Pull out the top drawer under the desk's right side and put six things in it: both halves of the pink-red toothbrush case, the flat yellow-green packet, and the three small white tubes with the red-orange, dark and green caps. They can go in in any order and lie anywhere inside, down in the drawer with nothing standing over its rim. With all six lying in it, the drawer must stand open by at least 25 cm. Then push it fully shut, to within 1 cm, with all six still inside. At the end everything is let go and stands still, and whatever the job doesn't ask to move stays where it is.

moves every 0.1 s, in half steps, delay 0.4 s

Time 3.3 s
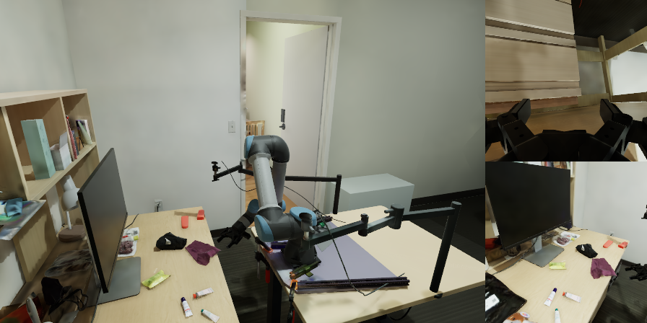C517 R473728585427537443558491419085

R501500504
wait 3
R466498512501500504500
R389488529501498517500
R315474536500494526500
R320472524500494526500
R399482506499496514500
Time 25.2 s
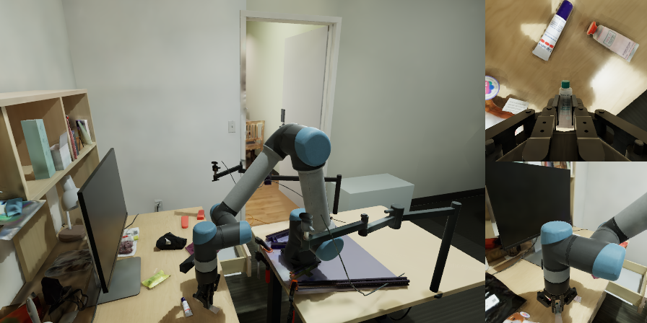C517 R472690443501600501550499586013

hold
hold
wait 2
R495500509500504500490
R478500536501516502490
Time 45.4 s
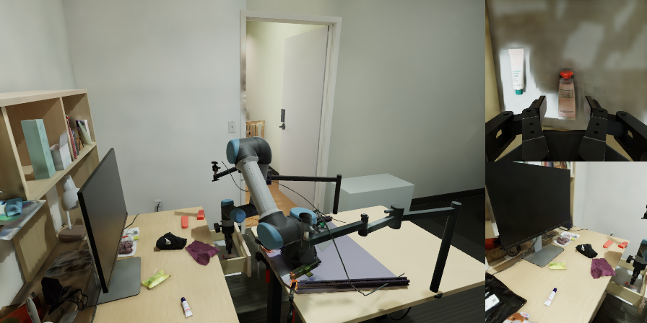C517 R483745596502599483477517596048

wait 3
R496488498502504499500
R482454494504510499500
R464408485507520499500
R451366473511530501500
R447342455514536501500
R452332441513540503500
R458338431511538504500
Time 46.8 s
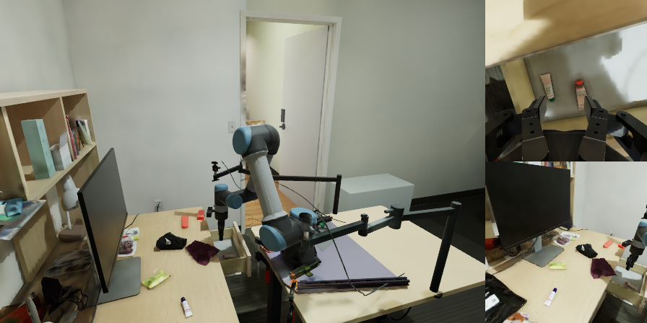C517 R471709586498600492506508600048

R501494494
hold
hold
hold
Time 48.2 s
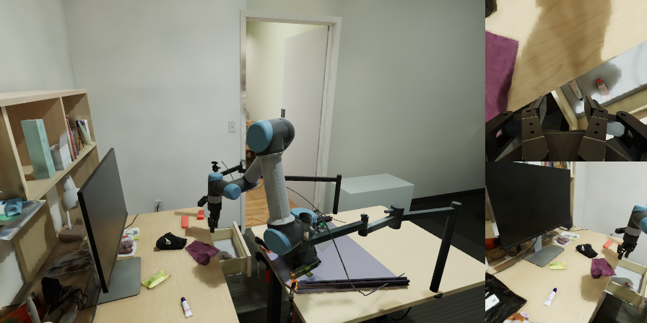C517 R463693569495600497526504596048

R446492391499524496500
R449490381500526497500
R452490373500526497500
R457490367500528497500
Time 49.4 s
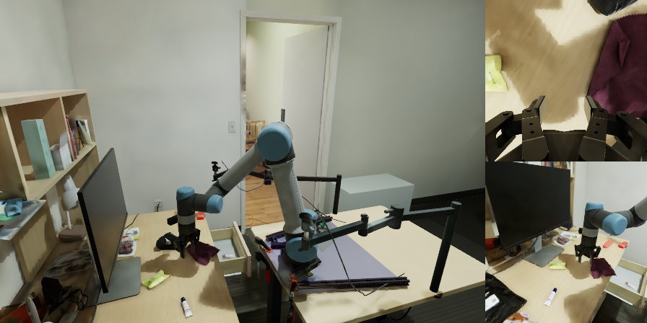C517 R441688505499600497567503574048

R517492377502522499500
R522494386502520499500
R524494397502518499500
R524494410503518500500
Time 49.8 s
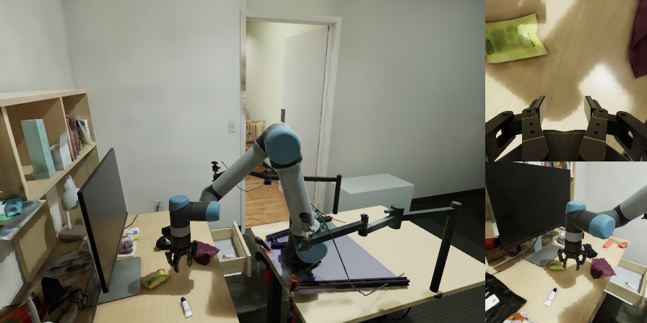C517 R442685480500600498578501563048

R521494425503514500500
R518496441501512502500
R513498456500508500500
R508500472
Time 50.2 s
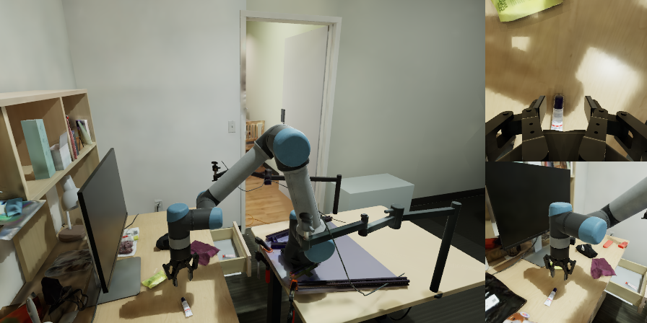C517 R446684461500600499585500553048

R503500487
hold
hold
hold
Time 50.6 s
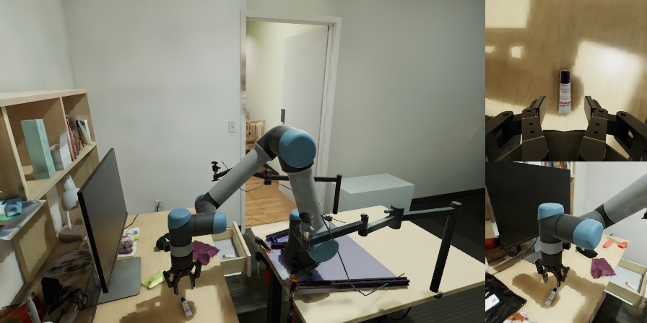C517 R449683452500600500588500548048

hold
R497536500
R499598498
R503624500
R506584501
R504528502
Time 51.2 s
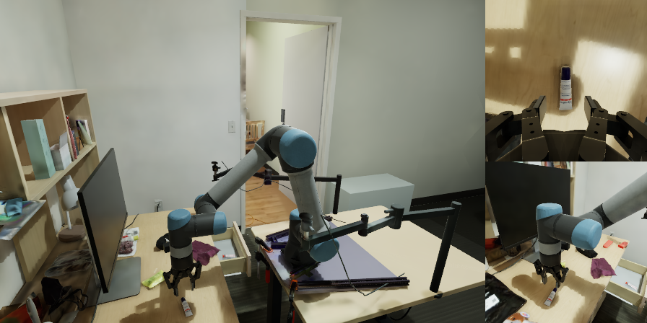C517 R449684452500600500588500548048

hold
hold
hold
R501500502500502500460
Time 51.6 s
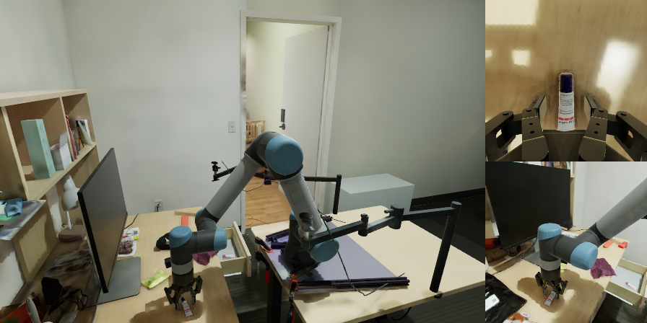C517 R449699451500600500588500548048

R501500502500502500460
R500500500500500500460
R500500500500500500470
R500498500500500500483
R500498500500500500482
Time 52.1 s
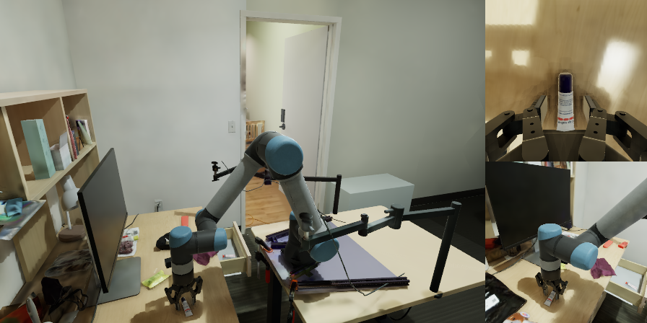C517 R450700452500600500588500547030

R500486500500500500482
R498474501
R497464500
R497464500
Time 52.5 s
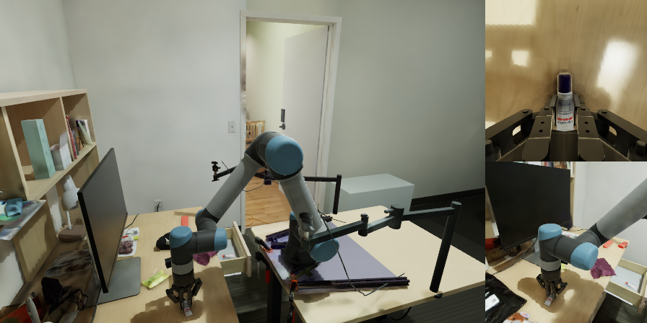C517 R450700452500600500588500547017

R497462500
R497462500
R496464498
R496476498
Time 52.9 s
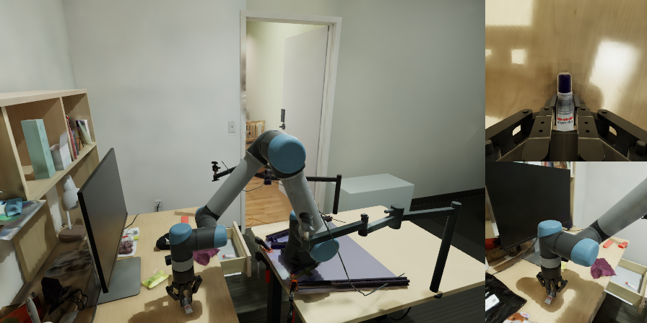C517 R450695452501600500588499547017

R496486498
R496494498
R496494498
R497496500
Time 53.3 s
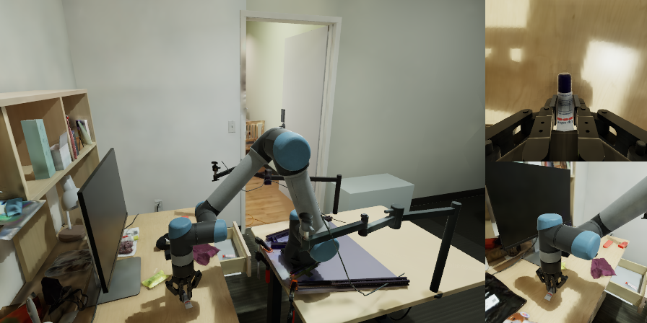C517 R450690452501600500588499547017

hold
hold
hold
hold
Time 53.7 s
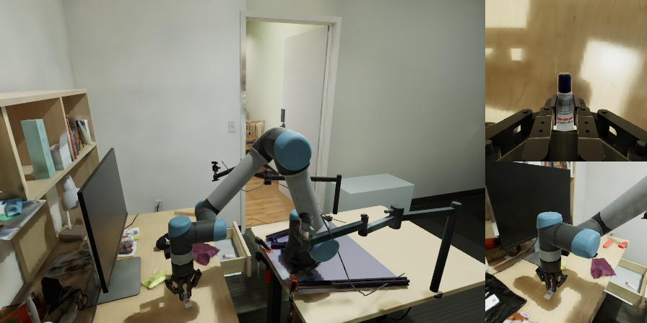C517 R450690452500600500588500547017

R495500512502502499490
R482500551503512500490
R464500607506524501490
R453500669510538502490
R454502717513550500490
R468502760516558500490
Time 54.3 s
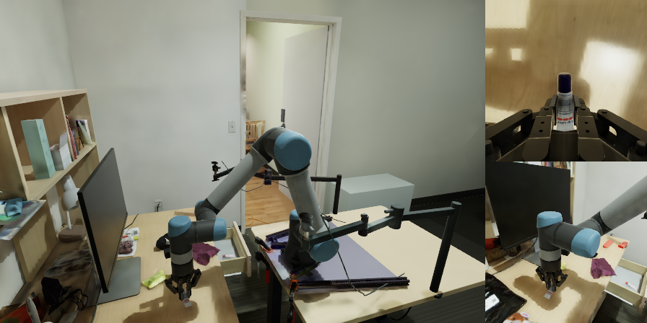C517 R449689454501600500589499545017

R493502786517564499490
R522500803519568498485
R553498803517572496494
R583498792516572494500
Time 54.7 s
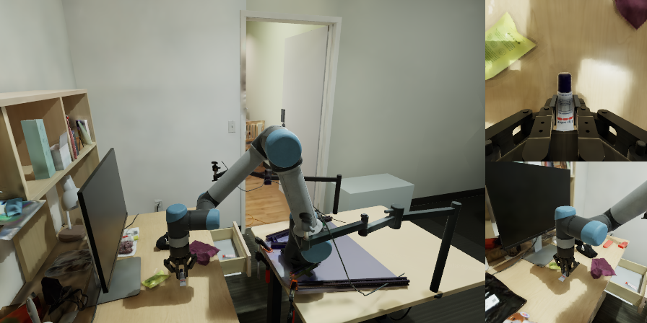C517 R440689489501600507598498519014

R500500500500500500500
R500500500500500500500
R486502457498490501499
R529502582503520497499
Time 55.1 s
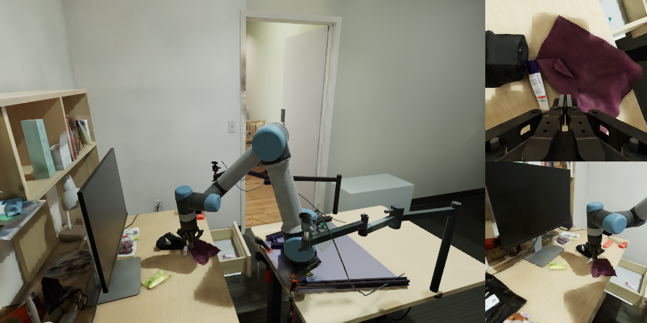C517 R447688543508598517597497475002

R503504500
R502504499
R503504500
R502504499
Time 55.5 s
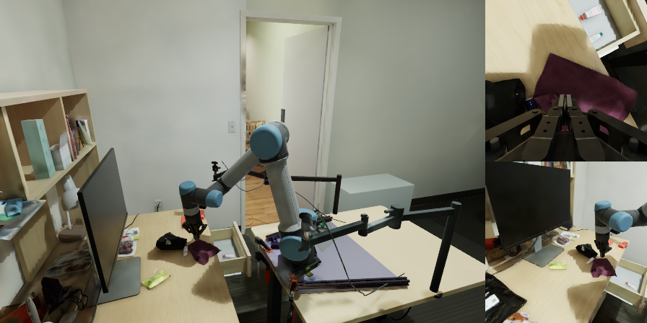C517 R446688544507598517597497475002

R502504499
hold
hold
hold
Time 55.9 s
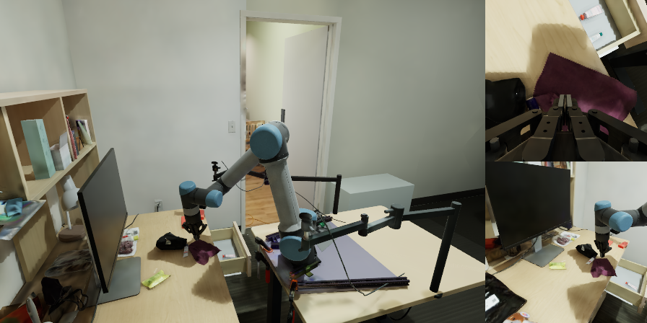C517 R447688543508598516597497476002

R492498494496492501540
R481494487493484501540
R479492484491478502539
R477490485491480502526
R481492487491480502513
R480490488491482502500
R484492490494484502500
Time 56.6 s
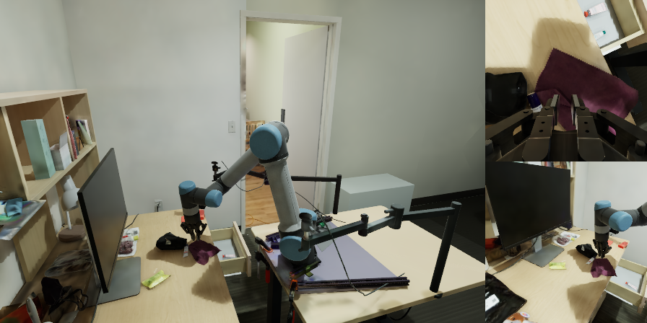C517 R444688542506599514599496483029

R484492490494486502500
R485494491496488501500
R485494491496488501500
R486494493496490501500
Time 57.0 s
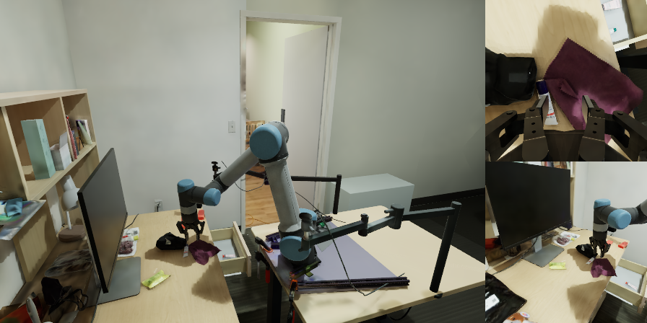C517 R441686539504600509600497495042

R489494493496490501500
R489496493496492501500
R492498496497492500500
R492498496497494500500
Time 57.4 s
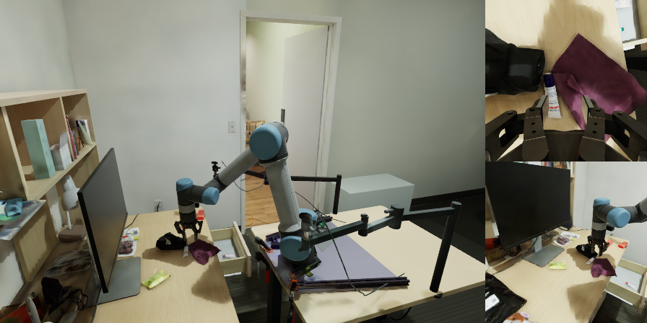C517 R439685538502600507600498502042

R493496495497494500500
R492496494497494503500
R493496495497494503500
R492496496498494501500
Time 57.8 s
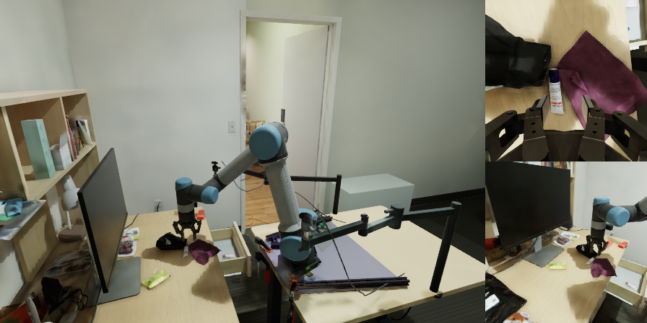C517 R438685537502600505600498507042

R495496497
R493496498498496501500
R496496498498496501500
R493496498497494500500
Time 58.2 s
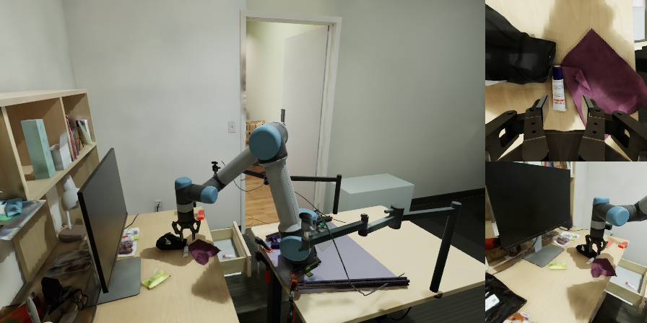C517 R437685536501600503599499510042

R495496497
R493496498498494501500
R495496497
R493496498498494501500
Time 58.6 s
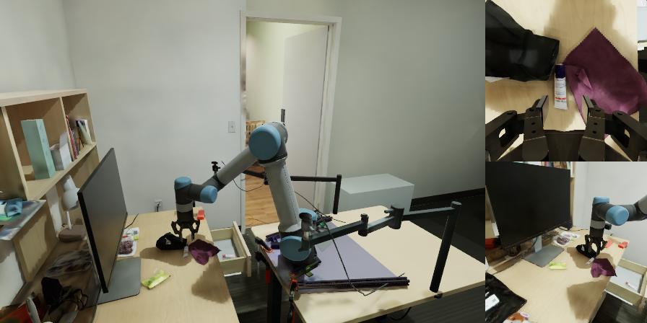C517 R436684535501600502599499513042

R495496497
R496496498497496500500
hold
hold
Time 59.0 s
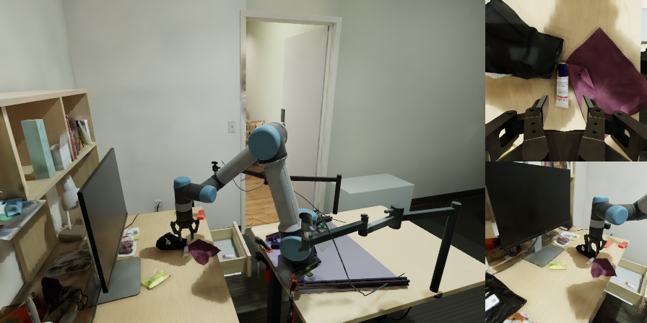C517 R435684535500600501599499516042

hold
hold
R498498501501500502487
R498500501500500500487
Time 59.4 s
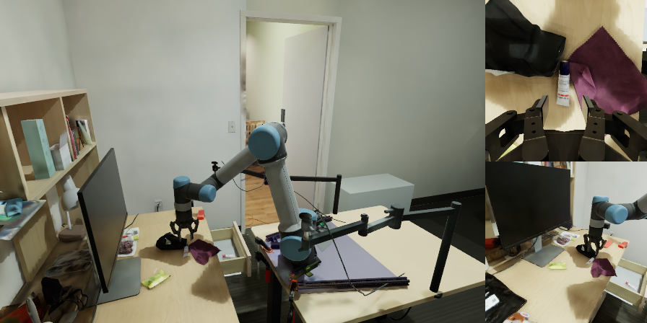C517 R435684534501600500598499517042

R500500500500500500489
hold
hold
hold
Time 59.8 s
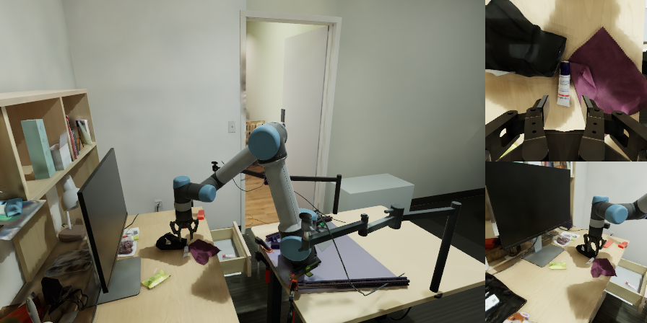C517 R434684535500600500599500517029

R497534497500504500500
R496596493500508500500
R498624488500510500500
R502586490500506500500
R503530495
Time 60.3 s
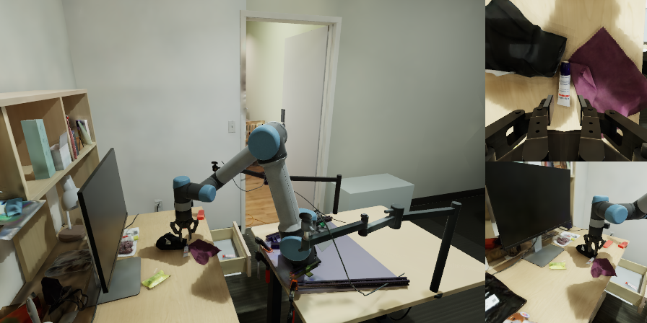C517 R434684535500600500599500517030

R503504497
R502502499
hold
hold
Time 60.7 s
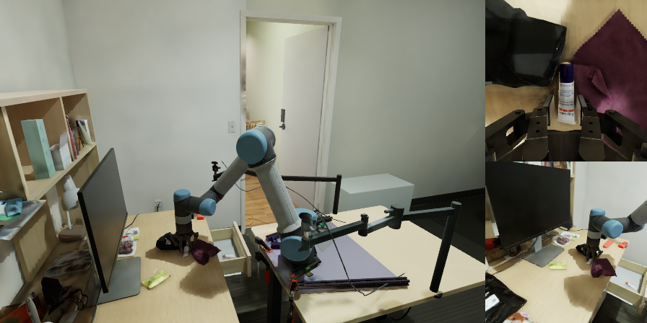C517 R434699533500600500599500513030

R502502499500500500470
R502502499500500500470
R500502500500500500472
R500502500500500500482
R500502500500500500482
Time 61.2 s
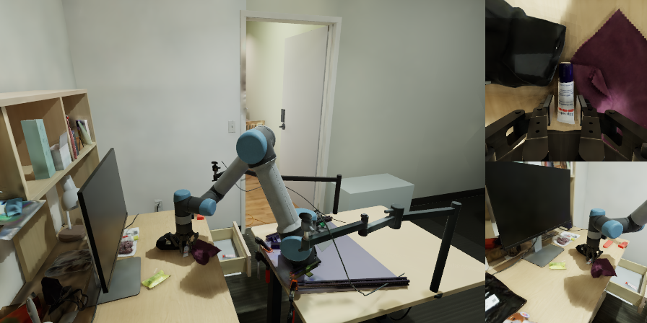C517 R434700533500600500599500513028

R500502500500500500482
R502490499
R502478496
R502468496
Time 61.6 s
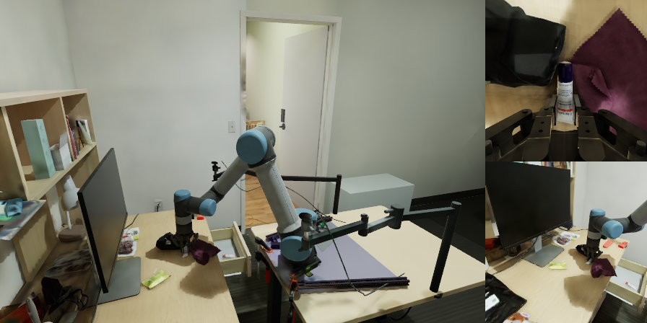C517 R434700533500600500599500513018

R499464496
R499462496
R498460494
R496460495
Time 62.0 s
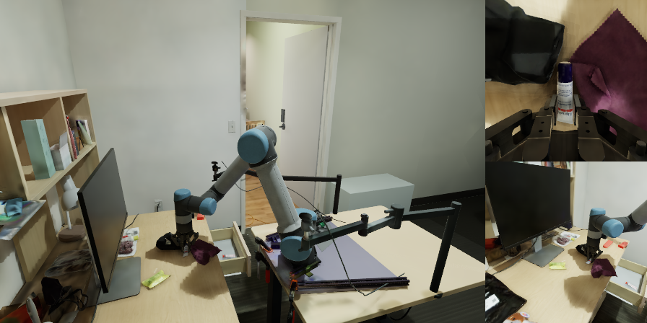C517 R435697532500600500599500513018

R496470498
R496482501
R496492501
R496494501
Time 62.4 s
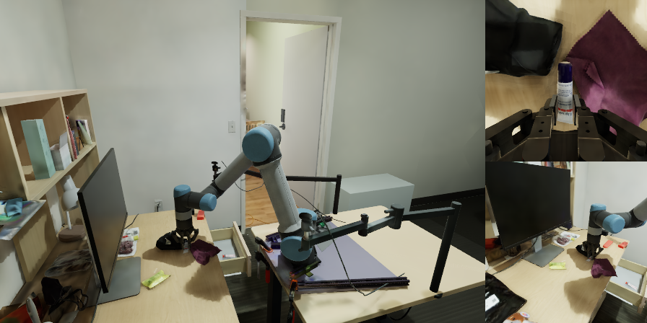C517 R435692531501600500599499513018

R496494501
R497494503
R498496501
hold
hold
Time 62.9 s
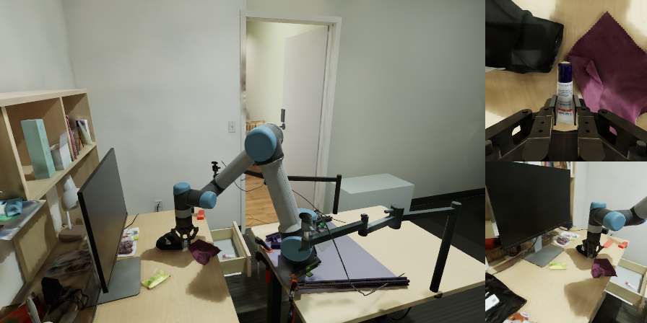C517 R435690531500600500599500513018

hold
R518500524500512497490
R565502579499540493490
R634506641499578486490
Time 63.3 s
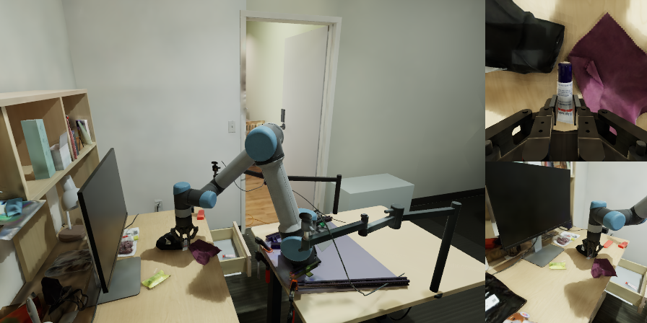C517 R435690531500600500599500513018

R691510669498604481490
R715512654499612480490
R699514613499600483490
R643510563499570486490
R570506525499534493490
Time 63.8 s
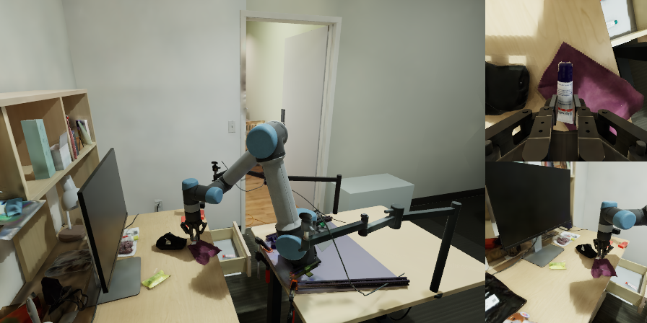C517 R454690551507600498596493474018

R520504502499510496490
R505504496
R505504496
R503502497
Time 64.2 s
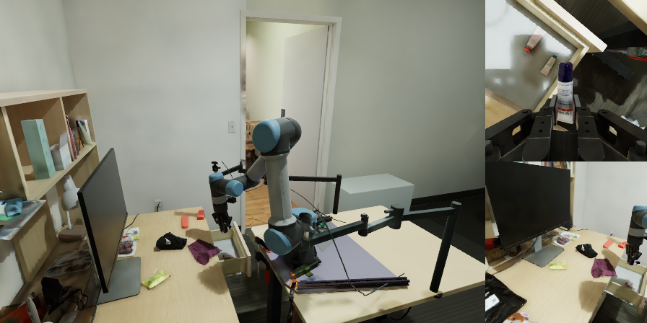C517 R481691567513599493572486433018

R503504497
hold
hold
hold
